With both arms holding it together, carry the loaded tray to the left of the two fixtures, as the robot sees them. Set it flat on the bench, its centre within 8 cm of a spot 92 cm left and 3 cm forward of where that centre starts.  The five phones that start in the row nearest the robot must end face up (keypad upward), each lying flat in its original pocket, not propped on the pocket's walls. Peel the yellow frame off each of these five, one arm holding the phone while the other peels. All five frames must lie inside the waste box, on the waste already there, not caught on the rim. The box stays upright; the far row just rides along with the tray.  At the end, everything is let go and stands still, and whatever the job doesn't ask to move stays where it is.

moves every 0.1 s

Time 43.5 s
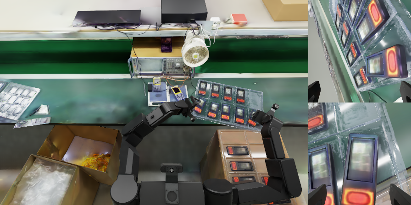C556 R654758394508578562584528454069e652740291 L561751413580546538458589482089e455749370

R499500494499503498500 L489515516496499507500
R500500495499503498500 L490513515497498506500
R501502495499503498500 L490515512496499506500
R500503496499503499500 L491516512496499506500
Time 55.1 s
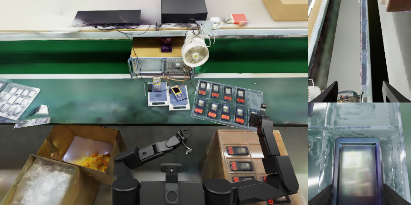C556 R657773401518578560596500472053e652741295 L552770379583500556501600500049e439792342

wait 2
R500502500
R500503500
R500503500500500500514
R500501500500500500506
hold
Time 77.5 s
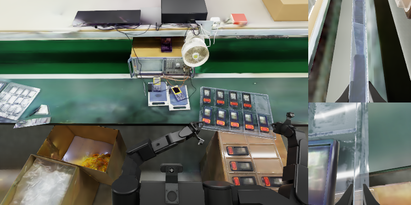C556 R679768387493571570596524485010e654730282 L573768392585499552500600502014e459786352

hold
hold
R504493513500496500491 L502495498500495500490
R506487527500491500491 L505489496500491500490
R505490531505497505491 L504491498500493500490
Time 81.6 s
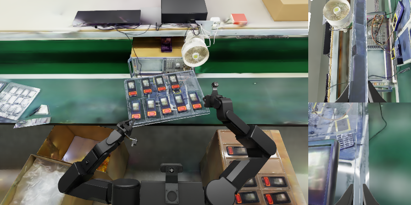C556 R566729411468568566595524521010e634728336 L465729378563496578500600506014e378758297

R458504509499496499491 L461501499499493501490
R458502509499496499491 L461501499499494501490
R458502509499496499491e475488524 L459501501499493501490
R459502509499496499491e474488523 L459501502499493500490
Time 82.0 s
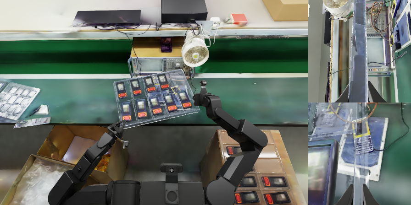C556 R551729414465568564594524526010e625726345 L453729375559496581499600506014e375753282

R459501508499496499491 L460501502499493500490
R458502509499496500491 L458501503499493500490
R457502509500496499491 L458503503499493499490
R457502508500496499492 L457503502500493498490
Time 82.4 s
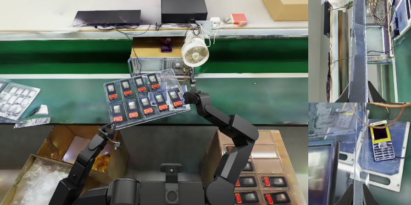C556 R537729417461568562592524530010e615724353 L441729373555497583497600506014e376757272

R457503507500497499492 L457504502499493498490
R457506506499497499491 L456506503499494498490
R456507505500497499492 L455507504499494499490
R457509505 L455510504498494498490
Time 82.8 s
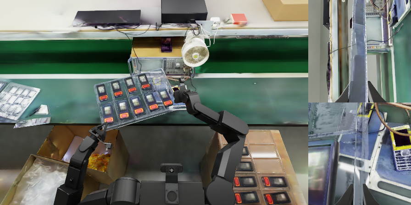C556 R523730420459568561591525533010e604723360 L428730373552497585497600505014e380763266

R457512503 L454512505499495498490
R457515502499498498492 L453515506499495498490
R458517502498498498492 L453516505498495498490e503500487
R459520501 L454518506498496498490e501497489
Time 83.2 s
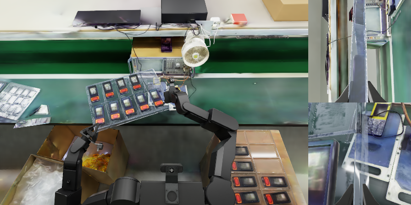C556 R509733422459568561591524534009e593724365 L415734373551496586498600506014e381766262

R459524499 L453521507497497499490
R461525499498500498492 L453524508497497498490
R473520498 L466519506497496498490
R475522497 L468523507497497498490
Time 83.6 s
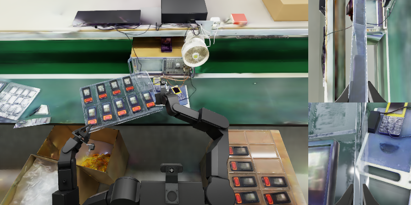C556 R498738422459568561591524534009e582726368 L403738375552496585498600506014e382765260

R472525496499501499492 L466526508
R465531496498502498492 L456531510496498498490
R474525496 L466524508496498498490
R476522496 L467522509497498498490
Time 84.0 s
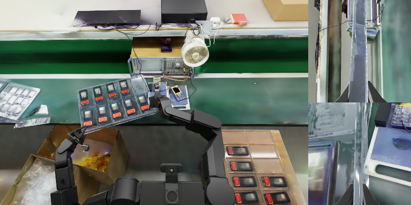C556 R489746422461569561592524531009e574730370 L394747376554496584500600504015e381765261

R473523496500501499492 L465522510498499499490
R468529495498502499492 L457527512497499499490
R475525495 L465523510496498500490
R476524495498501498492 L466522509497498500490
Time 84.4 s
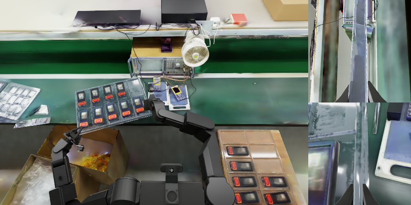C556 R481753422463570561593525528009e565734370 L384754379557497582501600504015e380764265

R472524494500501498492 L464521509498499500490
R467528493499502498492 L456525511497498500490
R475524494 L466521508497498500490
R480525494 L472522507496497500490
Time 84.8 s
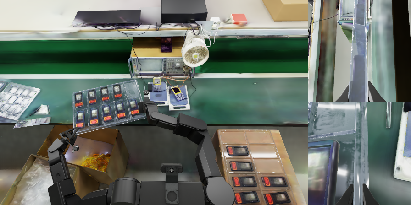C556 R473760422465570562594525525009e557738370 L375761382559496581501600503015e379764271

R482524493499500498492 L475520506497498500490
R482523493 L475519505497498500490
R483520493499500498492 L476517504497497500490
R488514494 L482511503498497501490
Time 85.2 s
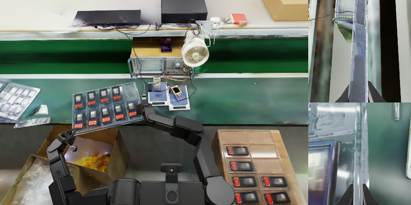C556 R469766422466571562594525523009e553742369 L371767383560497580502600502015e379764275

R491513494 L485510502498496501490
R492514494 L488510501498496501490
R493515494499499498492 L488512501498497500490
R493515494 L488515501497497500490
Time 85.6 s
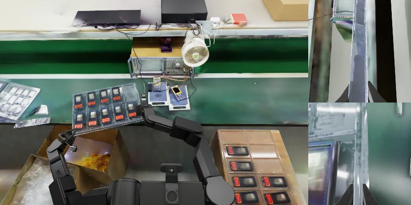C556 R469769422466571562594525523009e552743369 L370769383560498580501600502015e379764276

R493514495 L488514501497496500490
R493514494 L489514500498496500490
R494513494 L489513500498496499490
R494510494 L489510500498497499490
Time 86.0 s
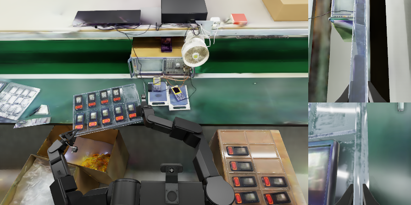C556 R469771422466571562594524523009e552745368 L370771383560498580501600502015e379765276

R493508494 L489508500498497500490
R493508493 L489508500498497500490
R493508493 L489508500497497500490
R493508493 L489508500497497500490
R493508494 L490508500497497500490
R493508494 L490508500497497500490
R494508494 L490508500498497500490
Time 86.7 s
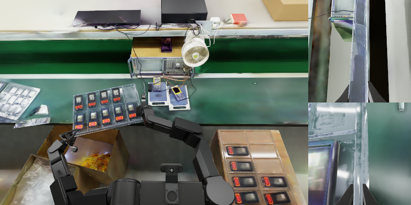C556 R468771422466571562594524523009e552745368 L370772384560498580501600502015e379766276

R494508494 L490508500498497500490
R495507494 L490508500497497500490
R496506495 L491507500497497500490
R497505496 L493506500498498500490
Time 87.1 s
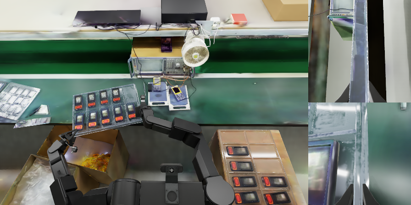C556 R468772421467571563594523523009e551745368 L369772384559498581501600501015e379766277

R498504497 L494504499
R498504497 L494504499
R498504497 L494504499
R498504497 L494504499
R499503498 L494504499
R499502498 L495503500
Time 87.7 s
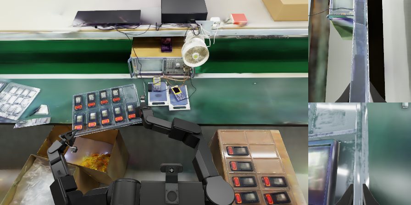C556 R467772421467571562594523524009e550745368 L369773384559499581501600501014e379766277

R500502499 L495503500
R500502499 L496502500
R500502499498500500516 L496502500499498500529
R500502499499500500516 L496502500499498500529
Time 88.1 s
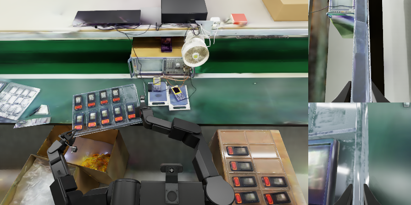C556 R467772421467571562594523524011e550746368 L368773384558499582501600501019e379766277

R500501499499500500513 L498502498499500500523
R503500502 L503501499499502500505
R503500502 L503501499
R503500502 L502501500
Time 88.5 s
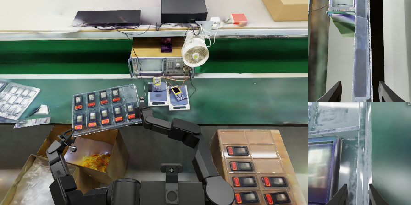C556 R466773420466571561594523525023e550746368 L367773384557499582501600501041e379765276

R503500502 L502502500
R503496502 L494502487
R504492502 L485501475
R504487502 L476502468
R503487503 L481502478
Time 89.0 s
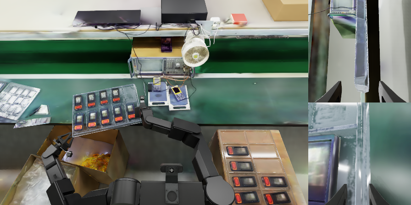C556 R467773420467573560594523523024e550744368 L362773376558500581501600500041e379763272

R502473501502498501540 L486499484498495497500
R502460499503496501540 L488495483496494494500
R502452502506496502532 L492495482496496495500e498486480
R505460502507491503513 L499488493495494494500e498486482
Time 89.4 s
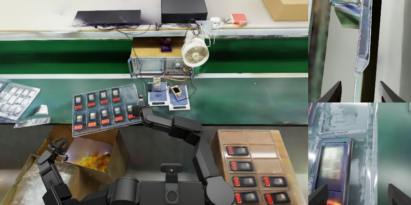C556 R465764417463572558592523530067e552740369 L355773370549500587510599494041e379761266

R507473500507485504505 L504487501491492491500
R512477500507484504500 L511480502494492489500
R512479499507484504500 L511482502493492490500
R508480497506483505500 L511484501493492489500
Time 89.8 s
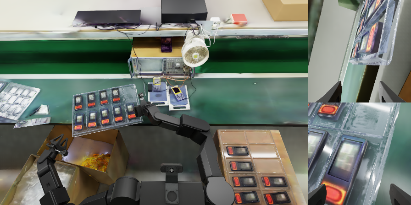C556 R466759415446567551580523555070e563740370 L355767371535506594529594483041e379758260

R508480497506484505500 L509485501493492489500
R510479499507485505500 L509484500494492489500
R510480499507485504500 L508486500493491489500
R510480499506485504500 L508488500493491489500
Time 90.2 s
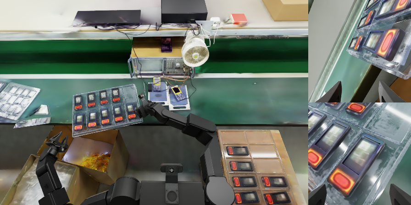C556 R467756411432562538562521576070e571741369 L356762372522514597547585477041e379758258

R510480500506484505500 L508489500493490488500
R511480503507485505500 L508490502493490488522
R513482507506487504500 L508489505495491489522
R512482506506487504500 L509491509495490489512
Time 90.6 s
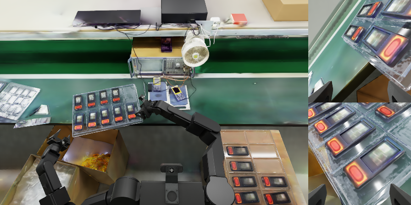C556 R467753406420557521537517591070e577741368 L357759374508525596566571476062e380759259

R511480506506487504500 L510496511494490488500
R511479506506487504500 L513500512493492489500
R512477508507487504500 L513504513492492489500
R511475508507486505500 L513502513492491489500
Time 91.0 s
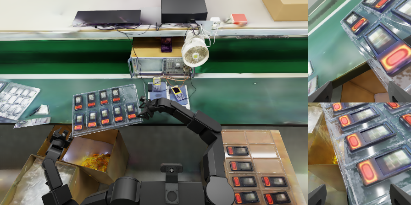C556 R468751403415553502510512599070e577739368 L358760378497537593582554482062e379760262

R511476509507487505500e498490501 L514499515492492489500
R508478508506487504500e493489502 L516497515492493490500
R503477503506486504500 L514499514491492490500
R499476500506485504500 L515499515492492489500
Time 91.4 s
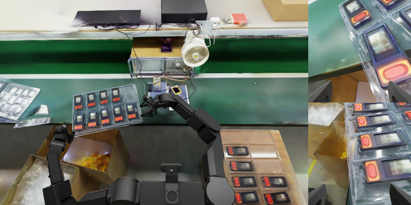C556 R472748402414549485486505599070e575737369 L360760382490550586593536490062e377755267

R500475500506484505500 L515499515492492489500
R500481505504493503500 L515499514492492490500
R499486509 L515499514492492490500
R501487503 L516500514492493489500
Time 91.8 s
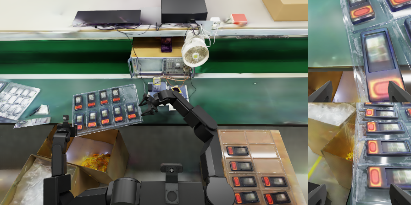C556 R472746402415548478476503597070e570734370 L363761387487563577598517503062e374748274

R501487502 L514500514491492489500
R501487502503500501500 L513500513491491489500
R501486502503500501500 L511499513491492490500
R500489501 L507507511494495494500
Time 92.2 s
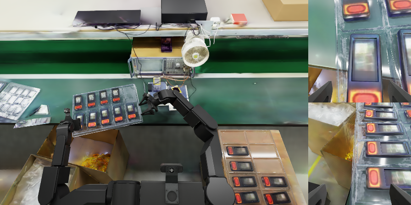C556 R472744402415548478476501597070e570733370 L368760393489573567599502514062e372737283

R500493501 L501513509497498498500e501510514
R501498500 L498520506497498498500e502517510
L503520508498499496500
L502514506
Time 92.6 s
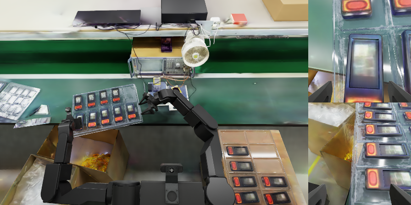C556 R472743403415548479476501597070e571732370 L368764395488576564599501516062e372739286

L501510506500499498500
L501512505
L502514506499499498500
L502513505
